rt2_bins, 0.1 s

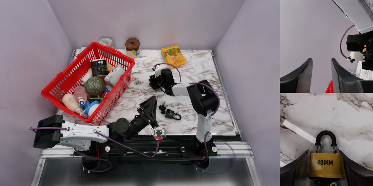R 457 -64 22, 70 49 -52, 57 -82 -1, 47. L 154 -35 317, 59 -78 22, -4 -29 -96, 31. Camera -147 38 932, 49 -1 -87, 0 -100 1

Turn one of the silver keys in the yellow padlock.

0 128 128 128 128 128 127 255 128 128 128 128 128 128 177
